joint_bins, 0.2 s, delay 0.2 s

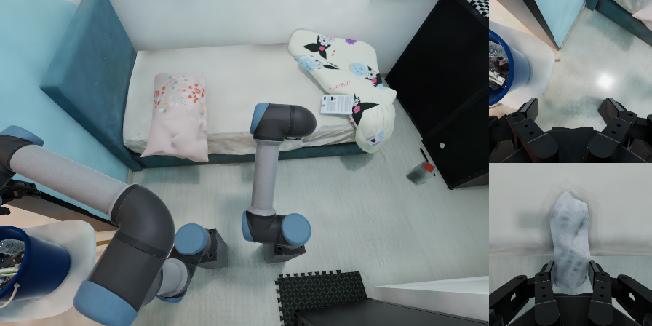R joints -191 -37 98 -160 -88 -10, 689 -191 11, 18 0 -98, -2 -100 0, 42. L joints -117 -93 87 -90 -94 32, 122 694 553, 12 7 -99, 50 -86 0, 85. Camera -149 -3 1231, 46 -3 -89, -8 -100 -1

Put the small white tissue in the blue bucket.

128 118 130 137 128 128 4 128 128 128 128 128 128 255
